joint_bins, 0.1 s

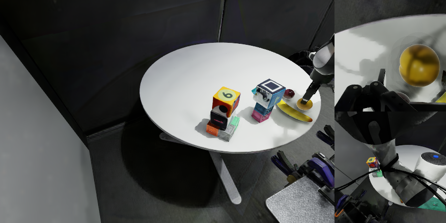R joints -32 47 0 -123 -4 171 -46, 456 -272 51, 2 -1 -100, -32 95 -2, 74. Camera 149 538 660, 66 -24 -71, -42 -90 -9

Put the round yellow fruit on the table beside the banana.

126 120 130 125 129 122 127 255
